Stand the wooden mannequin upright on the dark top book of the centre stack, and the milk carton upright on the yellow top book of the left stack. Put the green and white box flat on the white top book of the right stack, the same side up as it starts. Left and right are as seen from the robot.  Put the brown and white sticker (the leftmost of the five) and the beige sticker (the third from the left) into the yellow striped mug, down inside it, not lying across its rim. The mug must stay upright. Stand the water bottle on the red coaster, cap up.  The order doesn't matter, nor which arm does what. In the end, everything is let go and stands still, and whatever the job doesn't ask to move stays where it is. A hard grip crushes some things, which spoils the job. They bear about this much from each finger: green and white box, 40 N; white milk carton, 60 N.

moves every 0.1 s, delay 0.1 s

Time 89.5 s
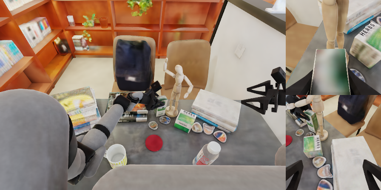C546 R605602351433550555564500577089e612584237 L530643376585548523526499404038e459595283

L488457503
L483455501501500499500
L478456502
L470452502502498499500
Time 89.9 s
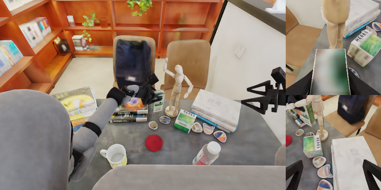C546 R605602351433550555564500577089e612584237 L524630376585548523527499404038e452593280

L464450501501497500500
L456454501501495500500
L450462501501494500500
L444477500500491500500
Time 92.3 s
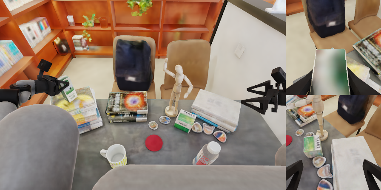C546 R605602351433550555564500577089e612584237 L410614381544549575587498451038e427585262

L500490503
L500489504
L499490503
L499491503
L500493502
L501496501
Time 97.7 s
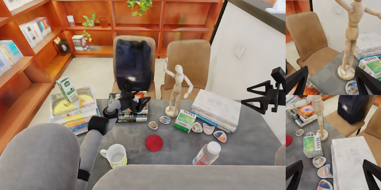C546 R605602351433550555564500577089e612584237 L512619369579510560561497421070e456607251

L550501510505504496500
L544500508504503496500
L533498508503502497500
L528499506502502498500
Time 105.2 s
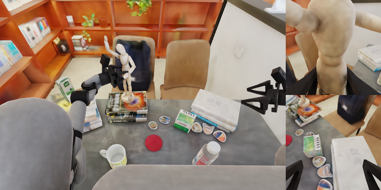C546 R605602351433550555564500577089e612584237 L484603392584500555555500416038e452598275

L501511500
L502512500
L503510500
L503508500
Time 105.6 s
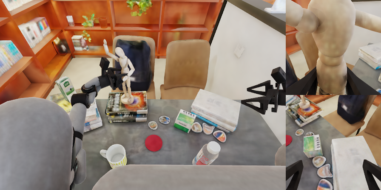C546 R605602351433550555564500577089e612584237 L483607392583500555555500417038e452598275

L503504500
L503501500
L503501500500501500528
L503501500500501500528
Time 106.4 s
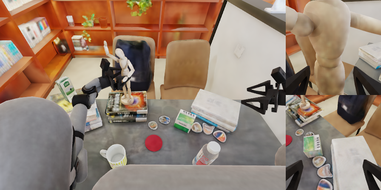C546 R605602351433550555564500577089e612584237 L484608392584500555555500416064e453598276

hold
hold
hold
hold
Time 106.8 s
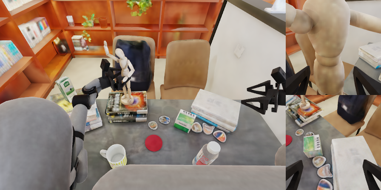C546 R605602351433550555564500577089e612584237 L484608392584500555555500416064e453598275

hold
R493505501499499497500 L494500496
R487511501497498495500 L487499492
R475522501494497491500 L481499487
R470531502492497489500 L475498485
R460537502490495486500 L475498484
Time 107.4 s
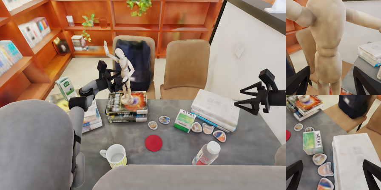C546 R599609352437558551562499578089e614582239 L479608389583500555555500417064e451599272

R458540503489494483500 L475499483
R456535505491493483500 L481498487
R460533506491494483500 L488498492
R466527507493495484500 L495497496
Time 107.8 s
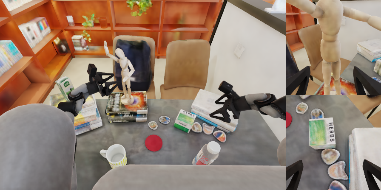C546 R580628351447578534555501583089e618576248 L471609384583500555555500417064e448599268

R472518511495496486500 L497496498
R480512514498498489500 L498496499
R482511510498498493500 L499496499
R489508507498499495500 L499496499
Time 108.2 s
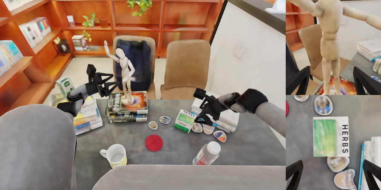C546 R567639353461589523549499587089e615575261 L471609383583500555555500417064e448599267

R493505504498500497500 L499496499
R498501503 L498496499
L499498500
L500499500
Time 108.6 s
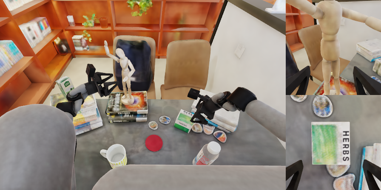C546 R565640354463590522549499587089e613576265 L470608383584500555555500416064e447599267

hold
hold
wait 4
R497505500
R493512501
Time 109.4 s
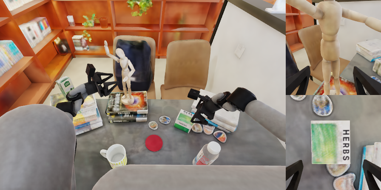C546 R565641354464591522550499587089e612576265 L470608383584500555555500416064e447599267

R489519502
R488521505
R488521508
R489521509
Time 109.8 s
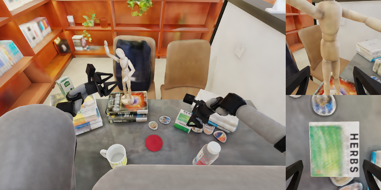C546 R562650354464591520550501587089e609580266 L470608383584500555555500416064e447599267

R490518508
R490516507
R492509506
R495505505
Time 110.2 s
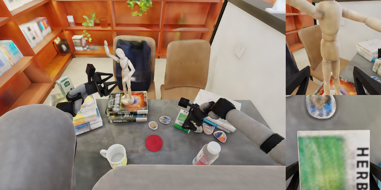C546 R559658356464591520550501587089e604585268 L470608383584500555555500416064e447599267

R498500504502499500495
R499499503501499499495
R499498502501499500492
R500498502501500500492
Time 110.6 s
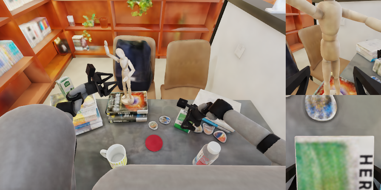C546 R558660357464591520549500587083e603585269 L470608383584500555555500416064e447599267

R501498502501500500492
R501498502501500500492
R500499501501500500492
R500499501501500500492
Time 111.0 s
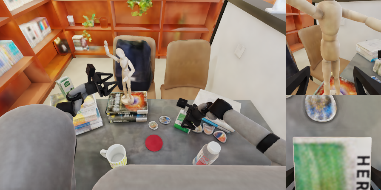C546 R558659357464591520549500587074e603585269 L470608383584500555555500416064e447599267

R500498501501500500495
R500499500500500500495
R500499500500500500506
hold
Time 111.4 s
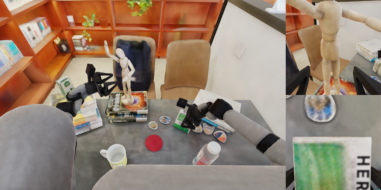C546 R557659357464591521549499587074e603585269 L470608383584500555555500416064e447599267

hold
hold
R498492502
R495486503
R492475505
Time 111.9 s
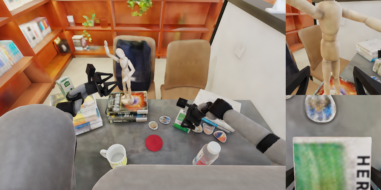C546 R557659357464591521549499587074e603585269 L470608383584500555555500416064e447599267

R493467506
R507461501500501501500
R522459496499503501500
R543464502499505499500
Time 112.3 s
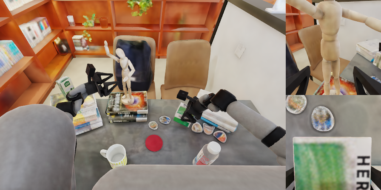C546 R559643359464590523551498586074e607580270 L470608383584500555555500416064e447599267

R548470506499505499500
R550483515499506499500
R549493522499505500500
R551498525498506501500
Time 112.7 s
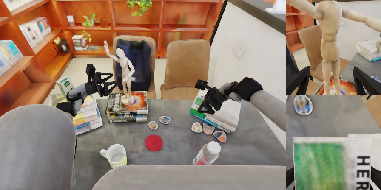C546 R577636364467591525557498582074e612574269 L470608383584500555555500416064e447599267

R549494527500506501500
R540491526501505500500
R535493523501504500500
R525494518501503501500
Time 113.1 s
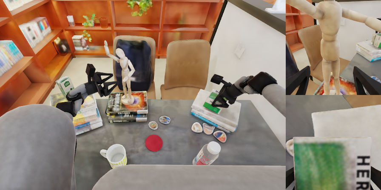C546 R597635373469591526563499577074e612571273 L470608383584500555555500416064e447599267

R522494515500503500500
R513495511
R507495508
R501496504
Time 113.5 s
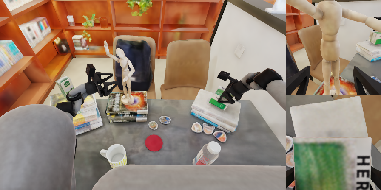C546 R605635378470591528566499575074e610570278 L470608383584500555555500416064e447599267

R500497501
R500497501
R500497501
R500498501
R500498501
R500498501
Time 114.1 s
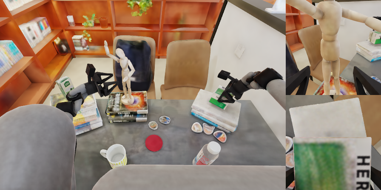C546 R605634378470591528566499575074e610570278 L470608383584500555555500416064e447599267

R500498501
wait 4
R500503500
R500507500
R500510499
R500512499
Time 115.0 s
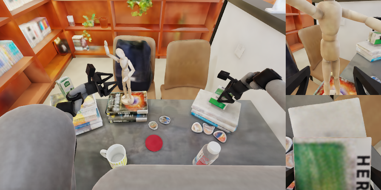C546 R605636379469591527565499576074e609570279 L470608383584500555555500416064e447599267

R500511499
R500510499
R500505500500500500516
R500503500500500500516
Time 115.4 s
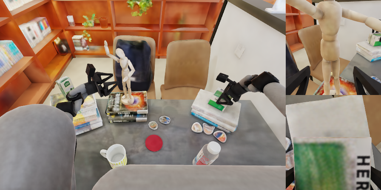C546 R605639378469591527565499576076e608572279 L470608383584500555555500416065e447599267

R500502499500501499511
hold
hold
hold
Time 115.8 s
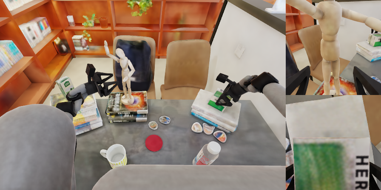C546 R605639379469591528566499576088e608572279 L470608383584500555555500416065e447599267

hold
hold
hold
hold
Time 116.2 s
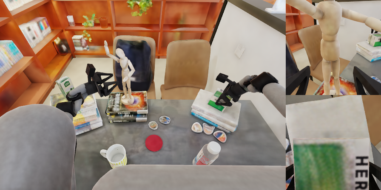C546 R605639379470591528566499575088e608572279 L470608383584500555555500416065e447599267

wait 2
R502492498 L501499495501502503494
R504485496 L503500490502505505494
R507480495 L505502482503509510488
R508479494 L507504477504511513488
R508478494 L509505471505514516488
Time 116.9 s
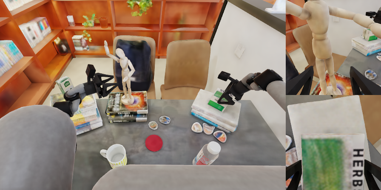C546 R606634377471591528566498576088e610570277 L471608378588506548547507412051e444599265

R507479493 L511506467506515517488
R507476493 L510506465506516518488
R509473492 L511507465506516518493
R500474484499495498495 L510507466506516519500
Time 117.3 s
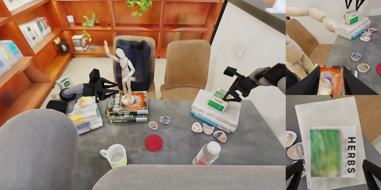C546 R609626375471591528566498575088e614566274 L475610365593524529524524406033e438596260

R490478475498491495495 L511507465506516519500e476483488
R474495467496485491492 L510506467506516518500e474479490
R467509463495482488495 L508506469506516518500
R462517463494481487500 L506505473506516518500
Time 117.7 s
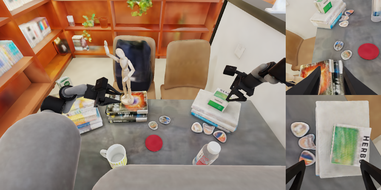C546 R602619365476595522552494585080e620560268 L480612352588545511494535407032e429590256

R464519466495482487500 L508505474506517518500
R470522475496481487500 L507504479506516519500e478470506
R472525483496481487500 L506501482506516518500e477465510
R474533492496481488500 L501497488508516519500
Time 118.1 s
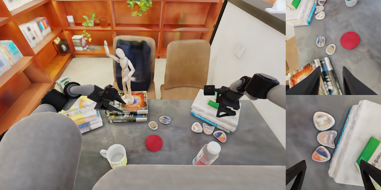C546 R588630352492599510526493596079e620559267 L483615341575566496463536415032e423582257

R474539498496481489500 L502497489508516518500
R482541502496484490500 L505498487507517518500e489471514
R484539505497485492500 L504499487507517518500e488466515
R489531507498489494500 L502495491508516518500
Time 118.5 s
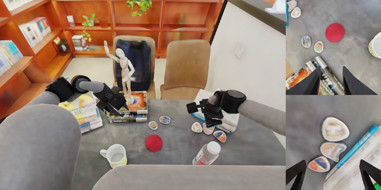C546 R579649350508600504497496600079e612568273 L485615334551585486432529432032e418571262

R491526505498491495500 L503495492508515518500
R494516504498494496500e489504511 L504498490506514515500e497478512
R496509502498496497500e493500508 L504498491506513513500e497476513
R499501503 L500494497506510511500
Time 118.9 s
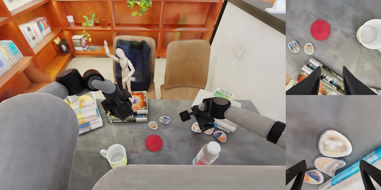C546 R576658351513599502488500599079e607572276 L487615330530594485417519448032e417565267

R501498503 L501494498505508509500
L501499497503506506500e499483507
L503499497502504503500e498479507
L498495504503501502500
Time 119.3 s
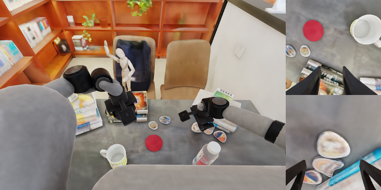C546 R576658352513599503487499599079e607572277 L488615328519597487410512459032e416560269

L497497506
L499499502
hold
hold
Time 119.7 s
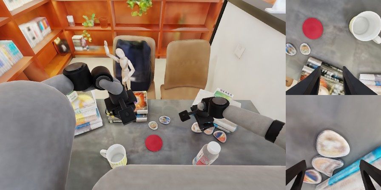C546 R576658352514599503487499599079e607572277 L487614329517598489409512460032e416557270

hold
hold
R501506500
R502513500500501501500
R503516499
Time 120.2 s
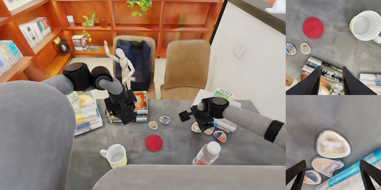C546 R577659352514599502487500599079e606573277 L487614329517598489409512459032e416557270

R502515499
R501509500
R501505502
R501504503
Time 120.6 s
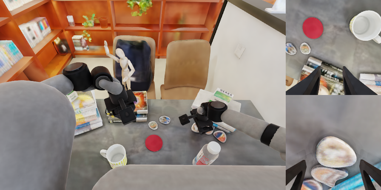C546 R577665351513599501487501599079e605575277 L487614329517598489409512459032e416557270

R501505502
R500506501
R500505501
R501505501
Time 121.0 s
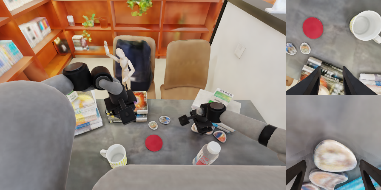C546 R577667351513599501487500599079e604576277 L487614329517598489409512459032e416557270

R501504502
R501504502
R501503501501500500495
R501503500501500500495
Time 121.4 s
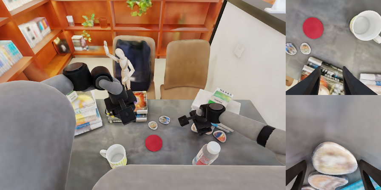C546 R577668352513599502487500599076e603577277 L487614329517598489409512460032e416557270

R502503499501501500492
R502503499501501500492
R502503499501501500492
R501503499501501500492
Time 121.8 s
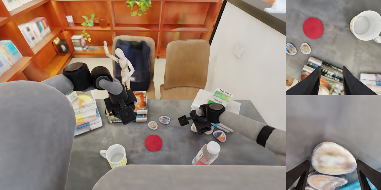C546 R577668352513599502487500599068e603577277 L487614329517598489409512459032e416557270

R501503499501500500492
R500501498501500500492
R501500498500501500495
R501500498500501500495
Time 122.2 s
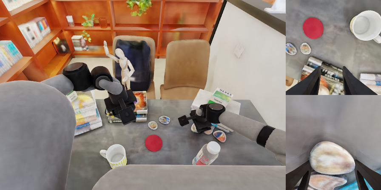C546 R577668352513599503487499599063e603577277 L487614329517598489409512459032e416557270

R501500499500501500506
R501500498
hold
hold
R497493499
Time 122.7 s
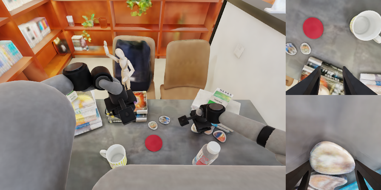C546 R577668352513599503487499599063e603577277 L487614329517598489409512459032e416557270

R494486499
R485477498499500502500
R479471499498500504500
R467474495493502511500
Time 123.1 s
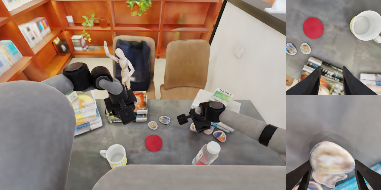C546 R573662351511599501488500599063e604576277 L487614329517598489409512459032e416557270

R459480490489504516500
R454482488487505518500
R448481488487505520500
R446481487486505520500
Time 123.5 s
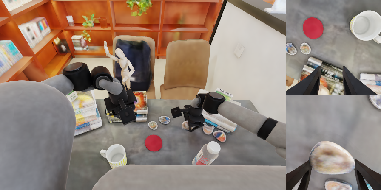C546 R558654346490598485492514599063e604575279 L487614329517598489409512459032e416557270

R448482486486505520500e490502510
R447481487486505521500e490501510
R452481490487505519500
R451480490487505519500
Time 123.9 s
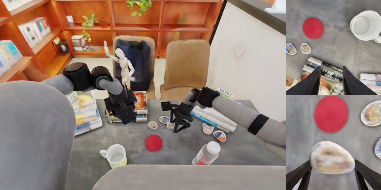C546 R534646339458584466492533594063e599579281 L487614329517598489409512459032e416557270

R450481487486505520500
R449483485485505520500e485509505
R449482486485505520500e484507506
R451481489487505518500
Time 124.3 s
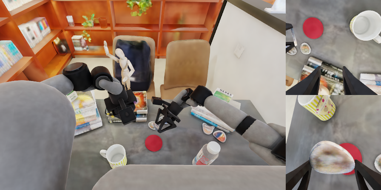C546 R514639334434560455487550586063e592584282 L487614329517598489409512459032e416557270

R450480489487505519500
R456484489487505518500
R461486490488505516500e483511499
R469487493491504513500e488505501
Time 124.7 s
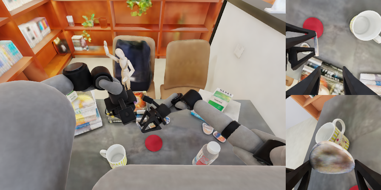C546 R499633330421537451480559578063e585589282 L487614329517598489409512459032e416557270

R476490494494502509500
R483492497496501507500
R488495498497501505500
R494497499
